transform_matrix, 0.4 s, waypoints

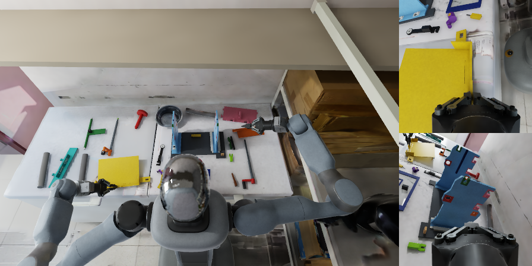R 504 -273 241, 35 76 -55, 89 -10 44, 0. L 234 440 24, 33 -46 -82, -94 -11 -32, 5. Camera -174 -43 1177, 56 1 -83, 1 -100 -1
right matrix: -0.284 0.891 0.353 0.504 0.643 -0.096 0.760 -0.273 0.711 0.443 -0.546 0.241; gripper: 0.000
left matrix: -0.059 -0.941 0.332 0.234 -0.882 -0.106 -0.459 0.440 0.467 -0.320 -0.824 0.024; gripper: 0.005

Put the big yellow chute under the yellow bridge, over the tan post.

right matrix: -0.289 0.893 0.344 0.505 0.644 -0.085 0.761 -0.272 0.709 0.441 -0.550 0.241
left matrix: -0.067 -0.940 0.335 0.235 -0.878 -0.104 -0.468 0.441 0.475 -0.325 -0.818 0.039; gripper: 0.000
